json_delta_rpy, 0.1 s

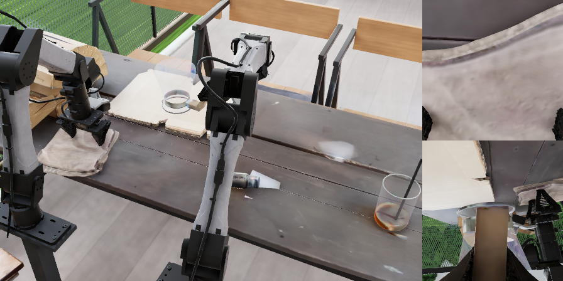R 462 -5 160, -3 78 -62, -99 4 10, 22. L 314 294 18, 7 1 -100, 2 -100 -1, 94. Camera -534 -495 877, 71 33 -62, 43 -90 0

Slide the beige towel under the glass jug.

{"right": {"grip": 0.00}, "left": {"position": {"x": 5.2, "y": -3.3, "z": 0.0}, "rotation": {"roll": 0.1, "pitch": 0.2, "yaw": -0.3}}}
